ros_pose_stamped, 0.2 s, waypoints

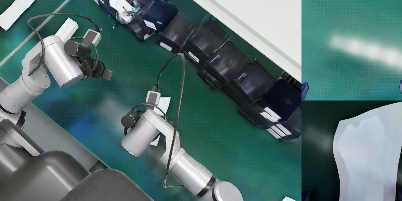R 298 96 22, 30 17 -94, 49 -87 0, 94. L 293 353 121, 33 10 -94, 30 -95 1, 99. Camera 191 6 1026, 15 13 -98, 66 -75 0
right_pose: {position: {x: 0.2983, y: 0.0965, z: 0.0219}, orientation: {x: -0.953, y: -0.248, z: -0.169, w: 0.043}}
right_gripper: {position: 0.0941}
left_pose: {position: {x: 0.2932, y: 0.3534, z: 0.1214}, orientation: {x: -0.974, y: -0.149, z: -0.171, w: 0.023}}
left_gripper: {position: 0.0990}

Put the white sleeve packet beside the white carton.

right_pose: {position: {x: 0.2992, y: 0.0966, z: 0.0243}, orientation: {x: -0.953, y: -0.249, z: -0.170, w: 0.043}}
right_gripper: {position: 0.0942}
left_pose: {position: {x: 0.2932, y: 0.3535, z: 0.1214}, orientation: {x: -0.974, y: -0.149, z: -0.171, w: 0.023}}
left_gripper: {position: 0.1000}
